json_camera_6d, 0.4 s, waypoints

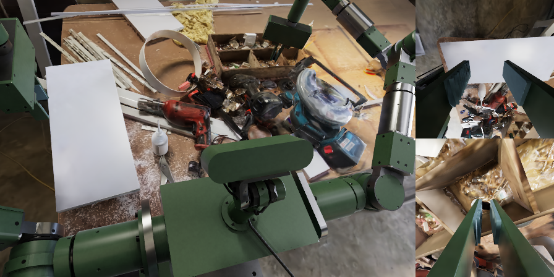R 267 -326 995, -15 50 86, 96 27 2, 11. L -357 -71 529, -15 49 86, -29 -85 44, 47. Base. Head 0 48. Camera 735, 14 -50 -85
{"right": {"position": [0.267, -0.326, 0.995], "rotation": [0.221, -0.826, 0.518, 0.963, 0.268, 0.018], "gripper": 0.011}, "left": {"position": [-0.357, -0.071, 0.529], "rotation": [-0.947, 0.182, -0.266, -0.287, -0.851, 0.440], "gripper": 0.047}, "base": [0.000, 0.000, 0.000], "head": [0.000, 0.834]}

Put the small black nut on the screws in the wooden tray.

{"right": {"position": [0.263, -0.315, 1.015], "rotation": [0.221, -0.827, 0.518, 0.963, 0.269, 0.018], "gripper": 0.000}, "left": {"position": [-0.357, -0.071, 0.529], "rotation": [-0.947, 0.182, -0.266, -0.287, -0.851, 0.440], "gripper": 0.047}, "base": [0.000, 0.000, 0.000], "head": [0.000, 0.832]}
